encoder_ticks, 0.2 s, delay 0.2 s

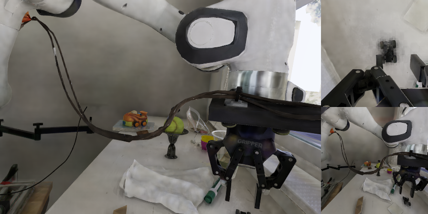R joints -9 19 -22 -102 9 122 -87, 561 -315 47, 2 -1 -100, -80 60 -2, 44. Camera 317 -586 240, 28 95 -14, 96 -27 8
1940,2263,1797,885,2147,3431,1060,44

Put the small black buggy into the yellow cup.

1921,2291,1813,873,2157,3474,997,44
